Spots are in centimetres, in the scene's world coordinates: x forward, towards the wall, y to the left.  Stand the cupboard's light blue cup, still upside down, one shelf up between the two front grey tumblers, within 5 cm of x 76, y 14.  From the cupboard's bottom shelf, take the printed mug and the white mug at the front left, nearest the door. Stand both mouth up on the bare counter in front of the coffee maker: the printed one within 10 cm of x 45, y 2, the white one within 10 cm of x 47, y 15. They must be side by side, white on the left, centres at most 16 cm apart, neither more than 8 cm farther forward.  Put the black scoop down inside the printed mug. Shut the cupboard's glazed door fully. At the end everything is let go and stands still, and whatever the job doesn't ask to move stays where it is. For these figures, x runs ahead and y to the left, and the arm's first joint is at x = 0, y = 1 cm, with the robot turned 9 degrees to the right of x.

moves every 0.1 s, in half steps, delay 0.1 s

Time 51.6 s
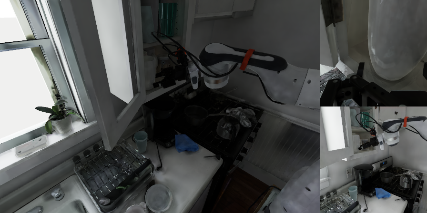C534 R487576418405531503501493600087e629566330

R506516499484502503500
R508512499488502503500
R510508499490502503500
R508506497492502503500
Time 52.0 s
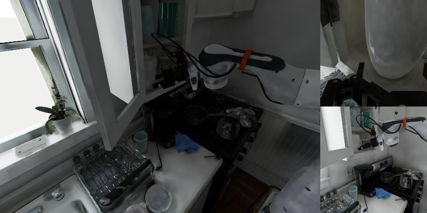C534 R487577419405531503502497600087e628566330

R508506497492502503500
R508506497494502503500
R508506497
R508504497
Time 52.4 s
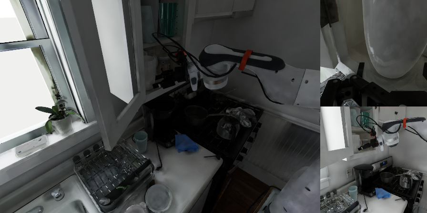C534 R487578419405530502502500600087e628566330

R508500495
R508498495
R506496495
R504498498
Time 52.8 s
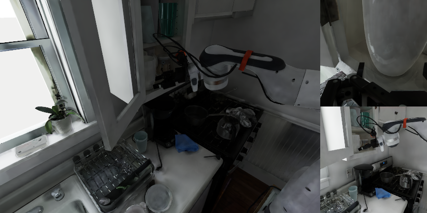C534 R488578418404530502503501600087e629566330

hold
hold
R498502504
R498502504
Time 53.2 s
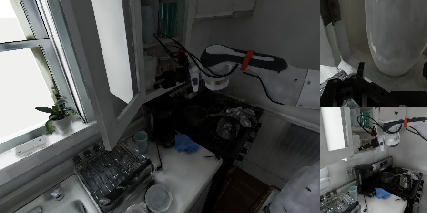C534 R488578418405530503503500600087e629566329

R498500504
R498500504
R498500504
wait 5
R496506504
R497512508
R487518511
R479522512
R469518509
R460512507
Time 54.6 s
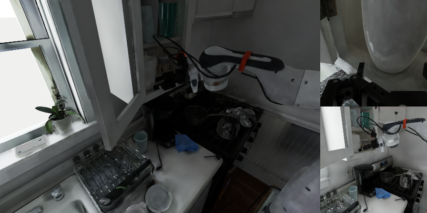C534 R487581419405530502502501600087e628566331

R456502506
R454496506
R456494506
R456494506
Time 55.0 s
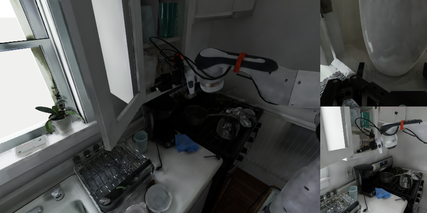C534 R483582419405530502502501600087e626567333

R456496506
R456496506
R464496505
R470496505
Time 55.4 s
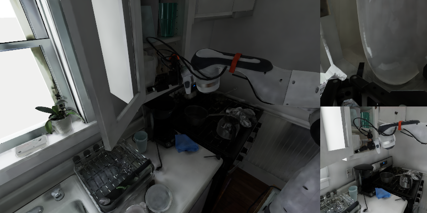C534 R479583419404529501502500600087e624567335

R474496504
R478496502
R480496502
R482496502
